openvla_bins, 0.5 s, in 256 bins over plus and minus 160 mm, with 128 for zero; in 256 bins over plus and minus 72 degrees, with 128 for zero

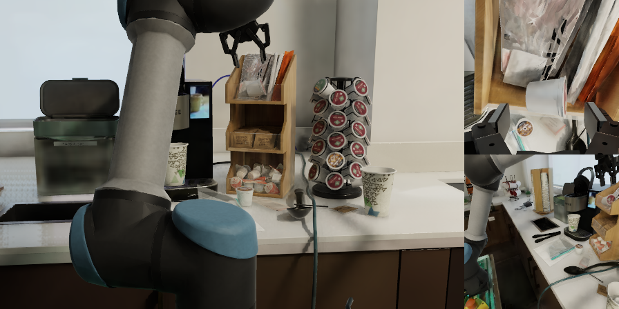R 49 -260 1355, 20 92 35, 97 -14 -19, 62. Camera 383, 0 -98 -19

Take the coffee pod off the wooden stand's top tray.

134 158 139 129 130 129 186
